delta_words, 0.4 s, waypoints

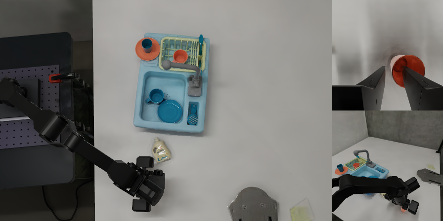R -68 1147 -7, 25 96 -12, -6 -11 -99, 21. Camera 1207, -1 97 24, 100 1 0

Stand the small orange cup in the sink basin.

R right 2 down 8 near 1 tipaway 0 close 6
